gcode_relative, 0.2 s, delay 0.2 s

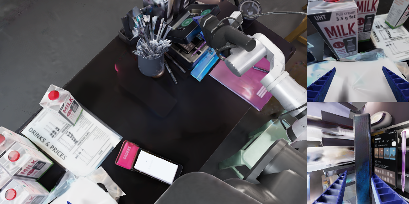R 449 -565 172, 78 -32 -53, -57 -1 -82, 49. L 343 214 112, 79 -14 -59, -15 -99 3, 103. Camera 156 -31 1038, 22 -23 -95, -73 -69 0

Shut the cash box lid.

T1 G91 G1 X-14.0 Y-0.2 Z-22.5 A0.2 B-4.1 C-0.2 S48.6
